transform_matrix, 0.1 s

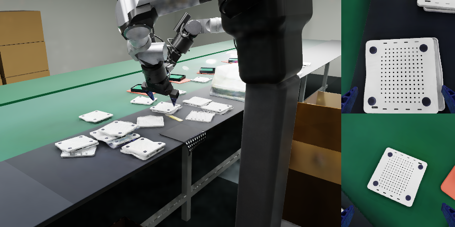R 528 -93 109, 45 46 -77, 71 -70 0, 103. L 393 29 44, 19 -55 -81, -98 -18 -11, 102. Camera -445 1022 454, 59 -73 -34, -78 -63 0
right matrix: 0.538 0.711 0.452 0.528 0.547 -0.703 0.455 -0.093 0.641 0.002 -0.767 0.109; gripper: 0.103
left matrix: 0.092 -0.977 0.192 0.393 -0.814 -0.185 -0.551 0.029 0.574 -0.105 -0.812 0.044; gripper: 0.102

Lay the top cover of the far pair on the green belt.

right matrix: 0.540 0.710 0.451 0.528 0.547 -0.704 0.454 -0.093 0.640 0.001 -0.769 0.109
left matrix: 0.087 -0.978 0.191 0.390 -0.816 -0.180 -0.550 0.029 0.572 -0.108 -0.813 0.034; gripper: 0.103
